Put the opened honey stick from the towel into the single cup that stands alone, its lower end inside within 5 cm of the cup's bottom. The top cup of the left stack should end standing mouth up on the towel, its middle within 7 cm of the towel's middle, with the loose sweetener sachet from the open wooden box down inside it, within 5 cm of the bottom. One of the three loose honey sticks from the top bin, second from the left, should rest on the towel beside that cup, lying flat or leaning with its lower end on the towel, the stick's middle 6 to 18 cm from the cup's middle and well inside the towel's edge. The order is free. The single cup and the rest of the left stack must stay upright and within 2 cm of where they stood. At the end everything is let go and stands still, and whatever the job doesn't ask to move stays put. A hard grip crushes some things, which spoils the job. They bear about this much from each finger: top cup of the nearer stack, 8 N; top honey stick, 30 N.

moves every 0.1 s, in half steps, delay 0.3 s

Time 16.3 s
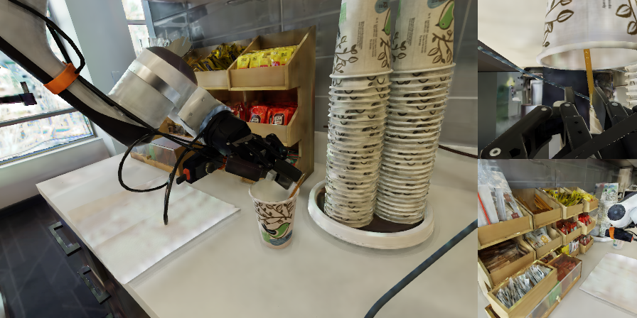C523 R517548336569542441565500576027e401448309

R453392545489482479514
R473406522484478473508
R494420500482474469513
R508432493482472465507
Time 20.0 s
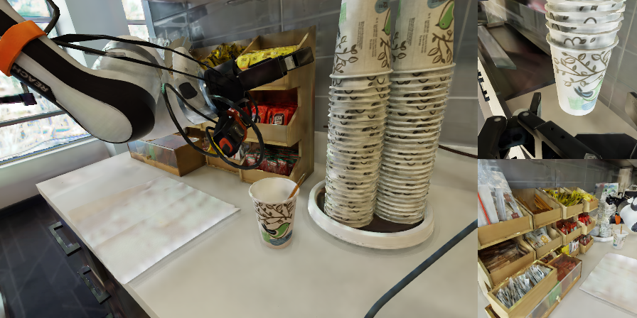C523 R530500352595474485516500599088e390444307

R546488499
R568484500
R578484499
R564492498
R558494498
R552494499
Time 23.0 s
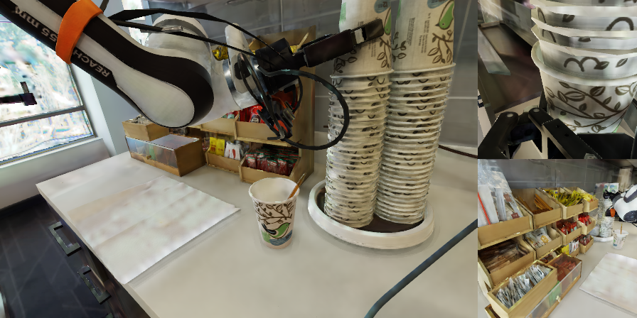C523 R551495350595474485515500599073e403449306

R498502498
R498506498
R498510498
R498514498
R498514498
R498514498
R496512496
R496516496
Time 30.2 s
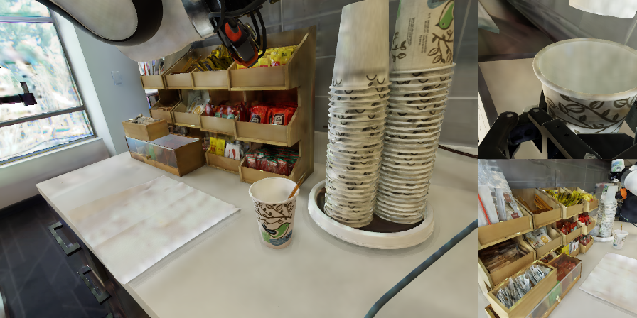C523 R536466353597476491515526595074e378442303

R434538504444500508500
R444540506442498508500
R450540509442496508500
R453538511442496506500
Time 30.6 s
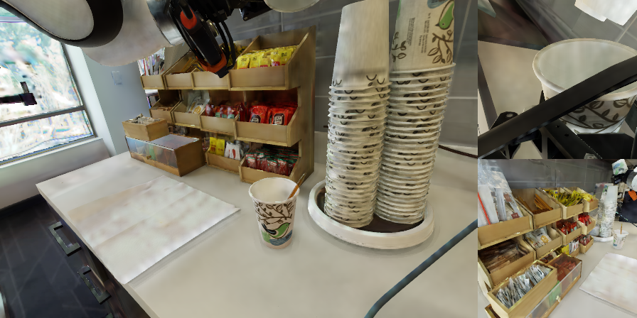C523 R527469355598478496514547587074e369441303

R453538511440496506500
R453538511440496506500
R453538511440496506500
R454536509440496506500
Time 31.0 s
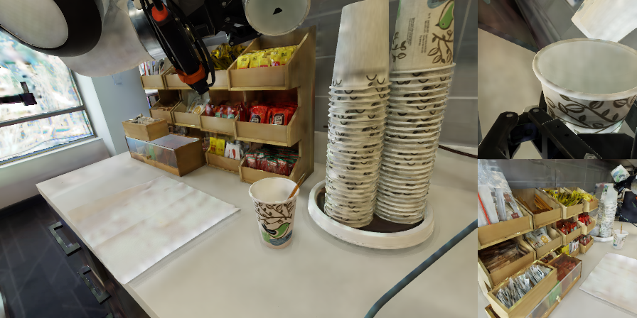C523 R520478356599484501511572569074e364441302

R454536507442496506500
R454536507442496506500
R456536507442496506500
R456538507440496506500
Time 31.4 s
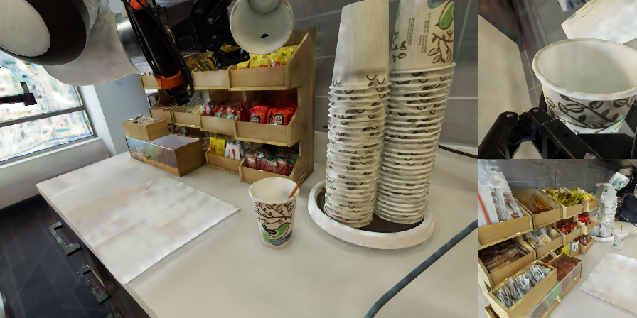C523 R515484357599489505507587549074e360441302

R456538505442496506500
R456538503442498506500
R456538503442498506500
R456540503444500508500
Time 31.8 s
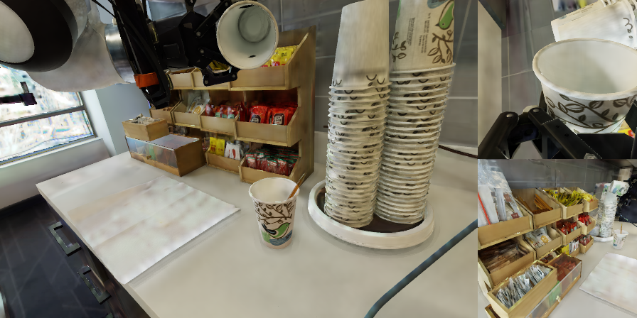C523 R510492358600496509502598519074e356442303

R456540503444500508500
R456540501444500508500
R450544501444500508500
R444548502444500508500
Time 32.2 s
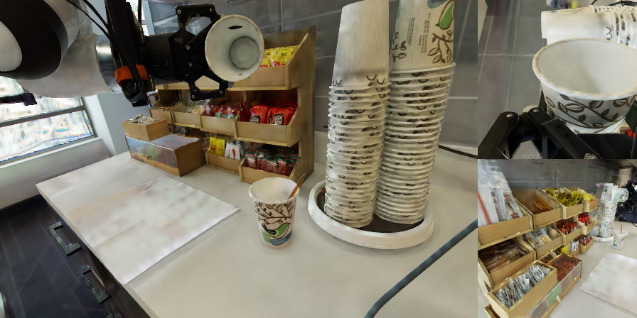C523 R504499360599504510497600491074e352443304

R434554504446500505500
R426556505446500505500
R442540500460500503500
R440538500460502503500
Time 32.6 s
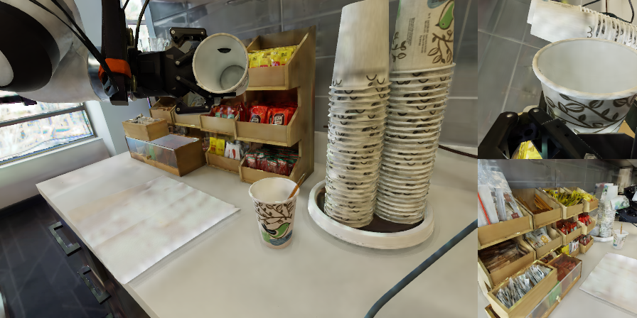C523 R497507361599511509493593464074e348444306

R438542498458502503500
R446536499466502502500
R442540502464500504500
R438544500460500505500
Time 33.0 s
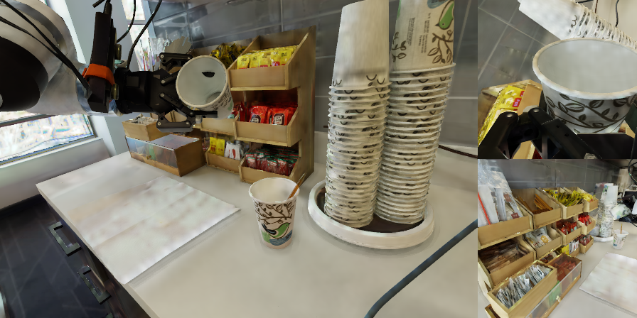C523 R489514363599515506491584447074e342446308

R448536499466500502500
R442540502462500502500
R438544502458500503500
R448536503466500502500
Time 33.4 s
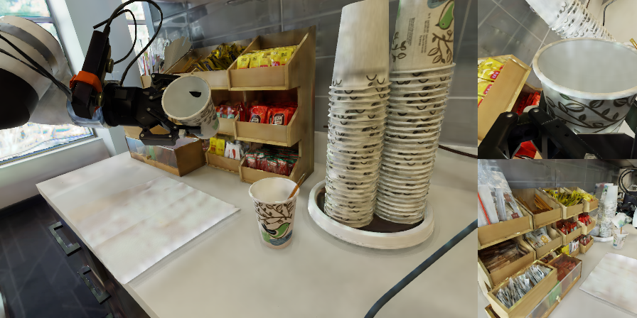C523 R481522364598519503488572432074e337449310

R442538506464500502500
R438540506460500501500
R448532503466500500500
R444538504464500498500
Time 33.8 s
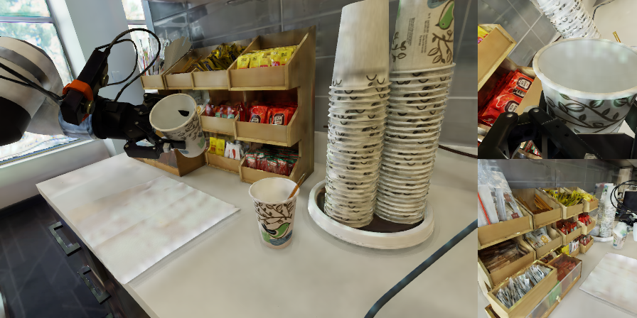C523 R473530365597523500486558420074e332451311

R440542504460500501500
R450536503466500500500
R444542508462500500500
R442548508460502503500
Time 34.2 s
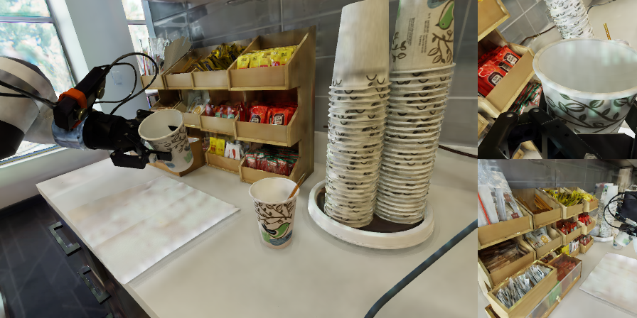C523 R465537366597526496485542410074e328453311

R450544507466502504500
R448552509466502504500
R447558511464502506500
R451558513466502506500
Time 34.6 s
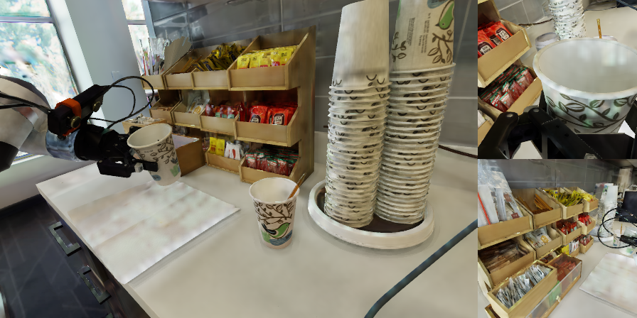C523 R455544367596525490485521403074e328453310

R465562514476502506500
R481560513486502503500
R493558510492504503500
R497546512
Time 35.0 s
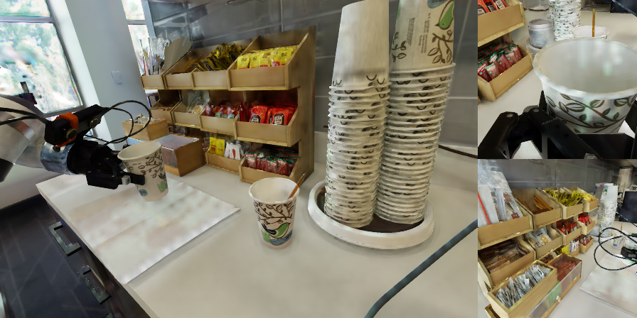C523 R448552367596525487485506401074e331452312

R499536514
R501528516
R501522516
R501518516e522500527
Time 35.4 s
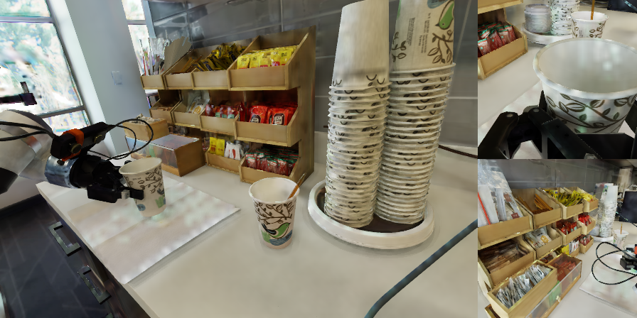C523 R446561367595526484484498401074e335452319

R503510516e519498517
R503508516
R503508516
R503510516504498498500
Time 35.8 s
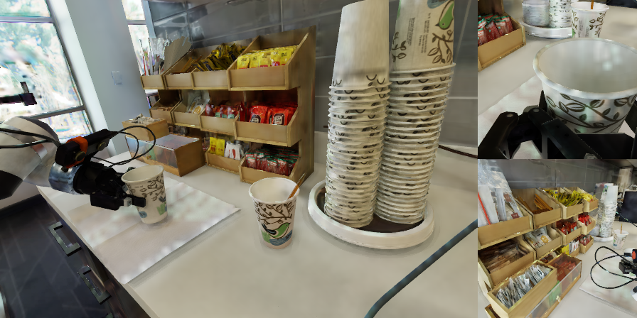C523 R446565367595526483483498401074e337453324

R503508516504498498500
R503504516506498498514
R503498518506498496514
R503498518506496496511
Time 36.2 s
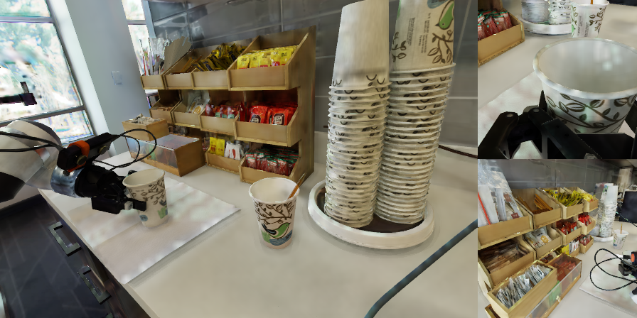C523 R446567367595527483483497402074e338453326

R503496518506496496500
R505494516506496496500
R505494514504498498500
R505496510
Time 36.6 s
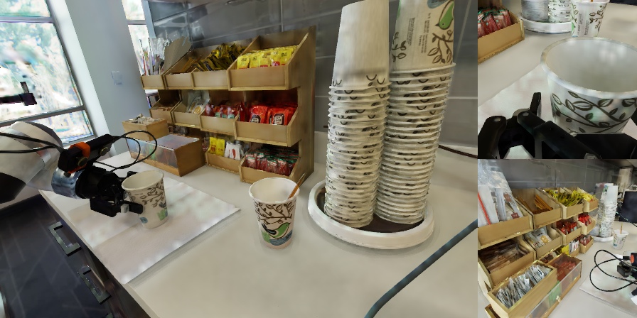C523 R446568367595527483483498402088e338453327

R502496506
hold
hold
hold
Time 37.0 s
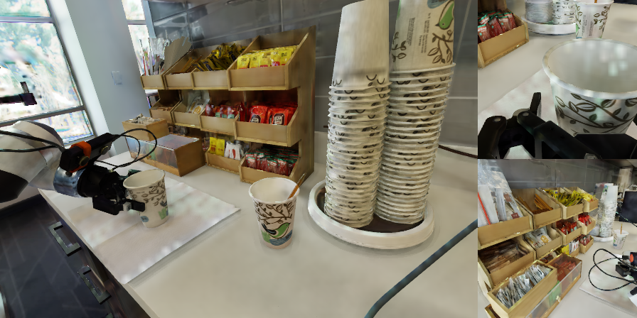C523 R446567369595526484484500401088e338454327

hold
hold
hold
hold
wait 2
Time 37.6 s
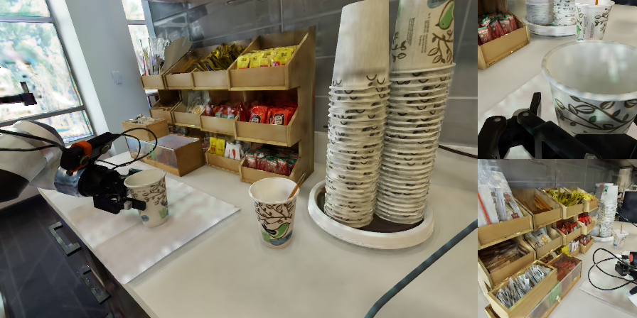C523 R447567369595526484484500401088e339453327

hold
hold
R470500502
R440500506
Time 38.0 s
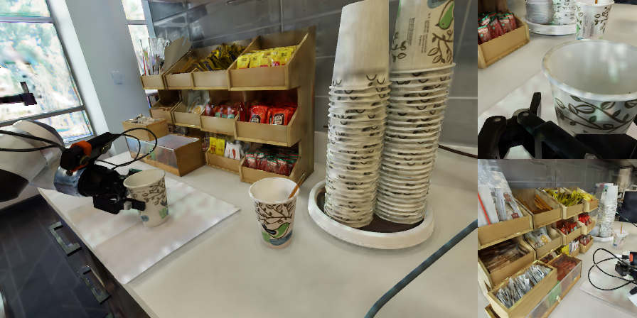C523 R446567369595526484484500401088e339453327

R440502506
R426500503
R418498499
R428496497
R416478503502510506500
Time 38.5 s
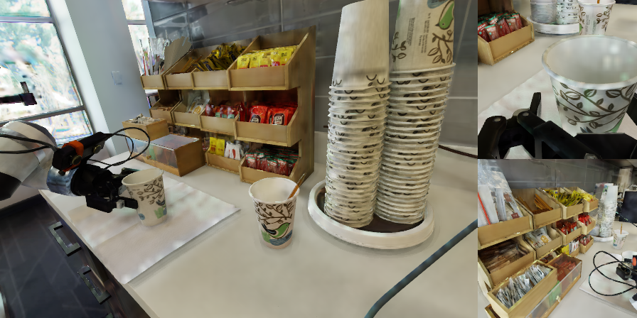C523 R440567371596525486486501401088e339452324

R408460510507516510500
R425444519517526519500
R443440524522532527500
R465442522526538532500e540474443
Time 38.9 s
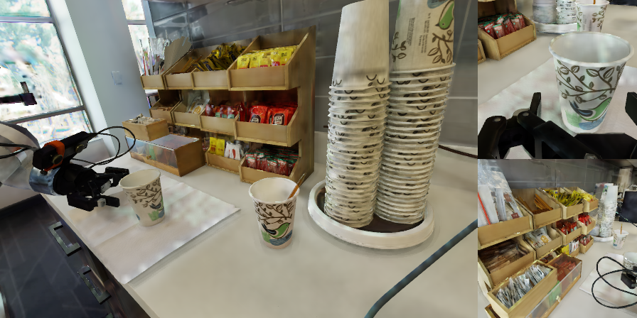C523 R429564373596524486485503401088e339450319

R475442522528540534500
R478436525530540532500
R474426532532538528500
R472420538532536526500
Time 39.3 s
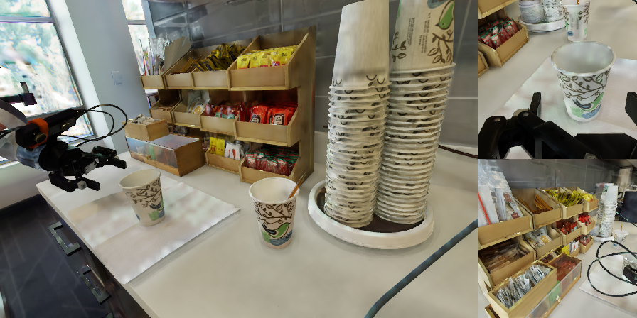C523 R421554376589537475468514406088e346445309

R471418542534536526500
R471424550534534526500
R472432558536534526500
R473444572536534526491
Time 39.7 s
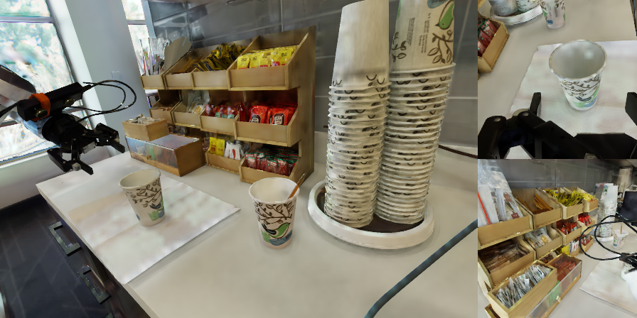C523 R419546380579551466450521416088e347444306

R473454582536536528491
R474466592538538530488
R474474598538540532495
R471478604538540532490
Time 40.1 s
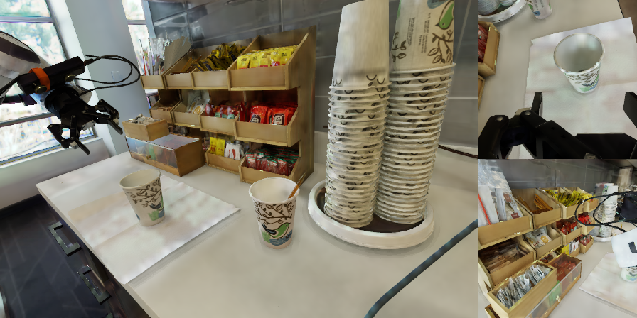C523 R416536388565566463433528431078e350444306

R467478606538540532494
R465476608538540534488
R463474609538540534495
R463472609538540534490
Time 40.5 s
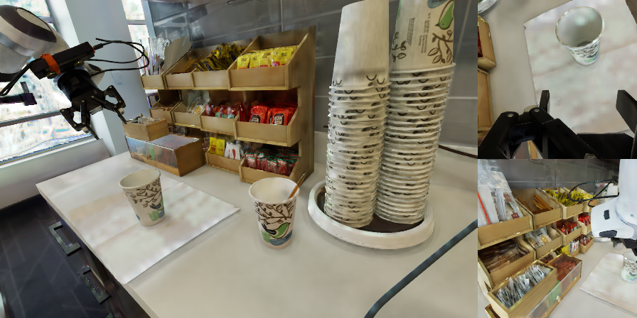C523 R415533398552577464420530448070e359443311

R463470609538538534495
R461468607538538534488
R461466607536538534494
R459464607536538532489
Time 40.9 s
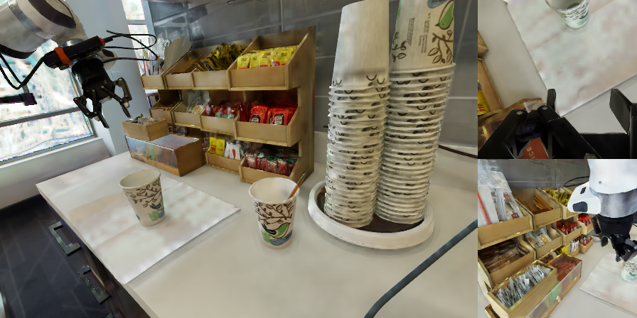C523 R413531412536588470409527469058e375443316

R457464609538538532495e550520527
R457464611538538532488e540518525
R461466615540536529493
R466472620538536528487
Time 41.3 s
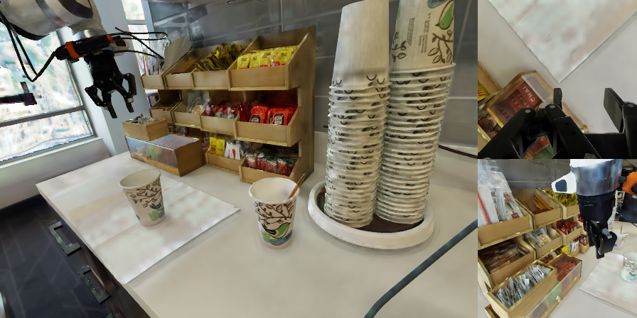C523 R411528426517597482402516494044e388447320

R466478622538534526493
R469482604531526522495
R469490604529524520490
R471494606527524520490
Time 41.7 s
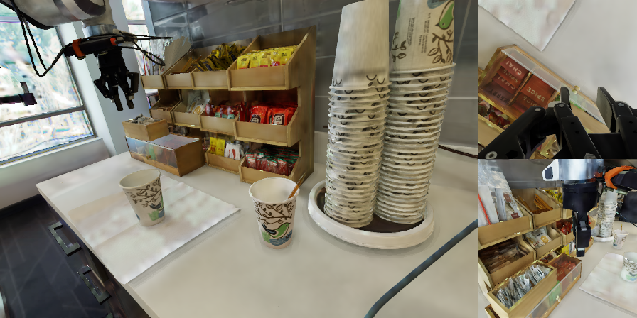C523 R408526440503600496401504513030e394450323

R471496608527524518493
R475492586523518515500
R481490579521514511490
R485486571521514509490
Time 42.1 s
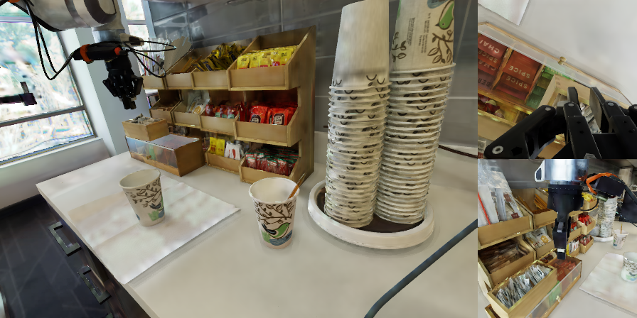C523 R405528450496600505403495524020e399453327

R486482569518512507493
R488482565518512505500
R492480559516510503500
R493480553516508503500
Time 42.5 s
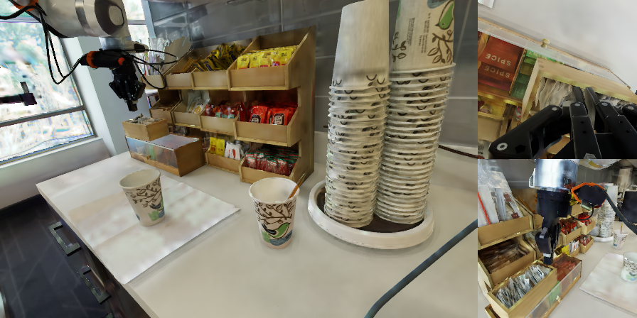C523 R403531459490599512406486531010e403457331

R495478548514506501500
R495478546514506501500
R495478546514506499500
R497478544514506499500
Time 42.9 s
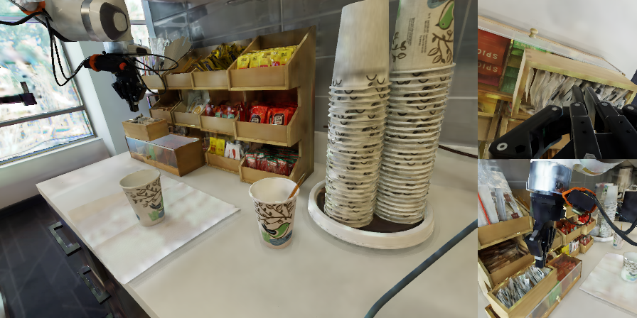C523 R402532464487598516408482534010e404459333

R498476538512504497500
R500474532512504497500
R500472528510502495500
R500472526510502495500
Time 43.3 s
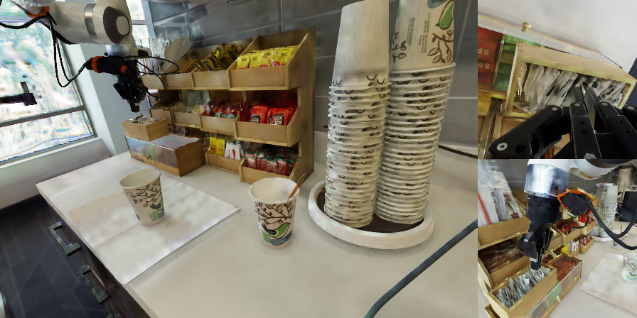C523 R401533467485597519409479536010e405460334

R500472526510502495500
R500472526510502495500
R501476520508502495500
R501482510504502496500
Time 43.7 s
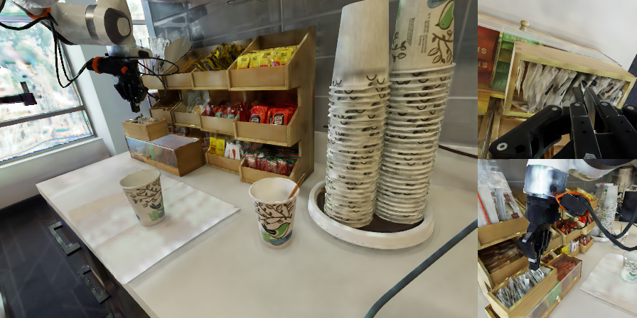C523 R401533468485597520409479536010e405460335

R504490502
R504494498
R504498496
R502500494
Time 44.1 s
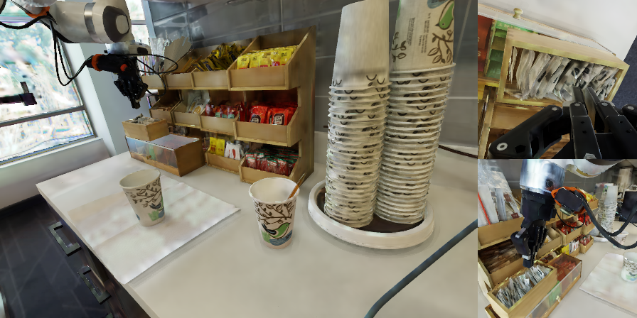C523 R401530471486596523409478536010e404460335

R500502496
R498504496
R498504496
R498504496
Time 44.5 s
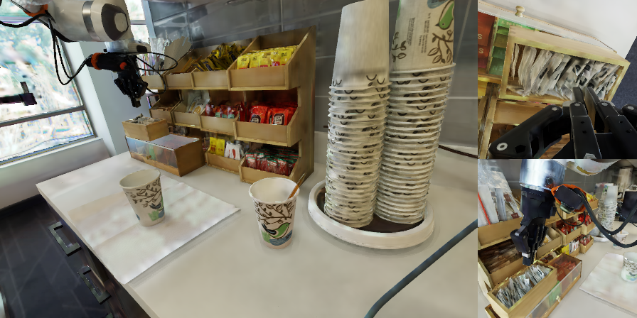C523 R402529471488596523409479537010e404460335

R498504496
R498504496
R498502496
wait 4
R500516506
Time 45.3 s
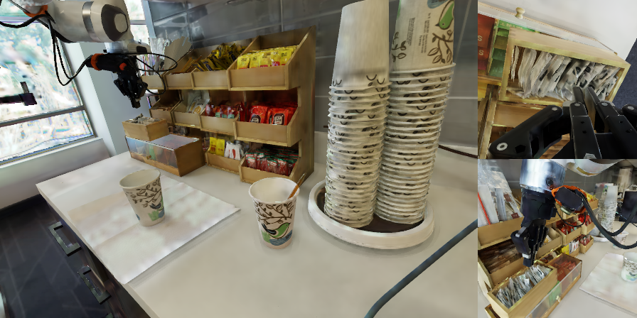C523 R401530471487596523409479537010e404460335

R499530512
R499538516
R497540522
R496538526
R496534526504498504500
R496530524504498504500
R497524522
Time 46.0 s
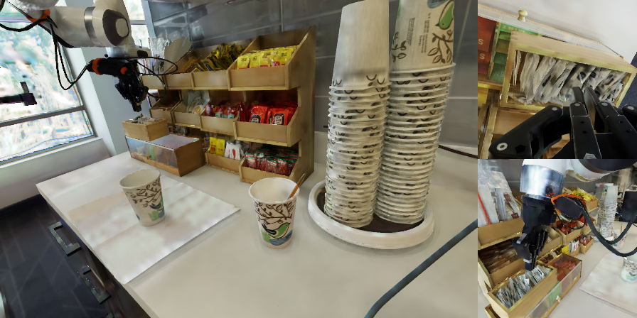C523 R402534471489597522409481537010e404461336

R495524522
R495524522
R493524522
R495520520
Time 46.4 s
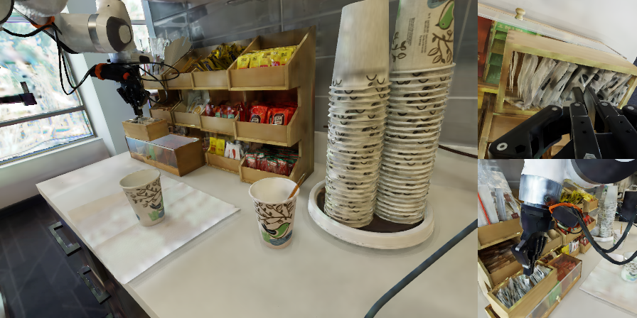C523 R401537472488597522409480537010e405462337

R495514518
R497510516
R497508516
R497508516
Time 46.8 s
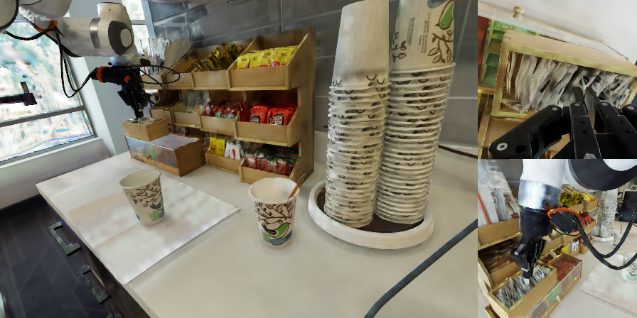C523 R401539473488597522409480537010e405463338

R497508516
R497508514
R499506510
R501502508
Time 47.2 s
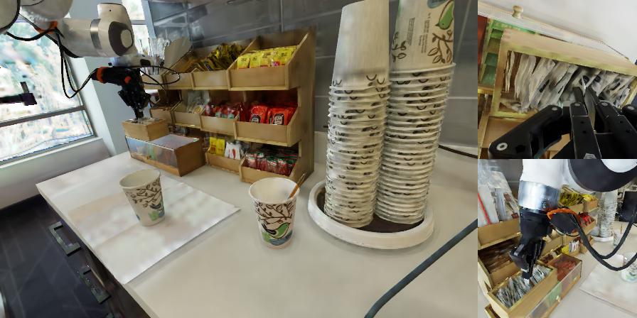C523 R401540473488597523409480536010e405463339

R502498506
R502494504
R500494502
hold
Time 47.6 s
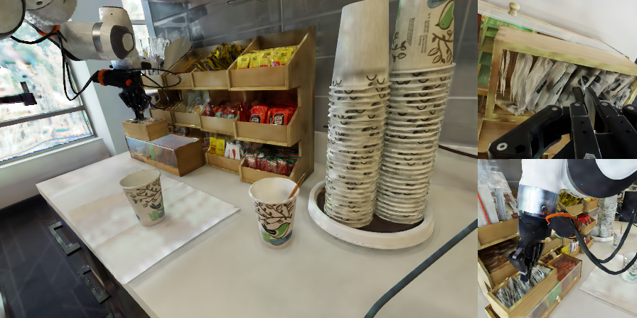C523 R400541474487596523409479536010e406464339

hold
hold
hold
hold
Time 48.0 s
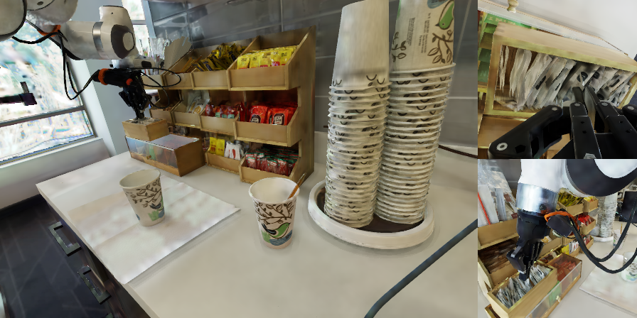C523 R401540475487596524409479536010e406464339

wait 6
R502500496
R502500498500500500490
R502500498500500500490
R502500498500500500493
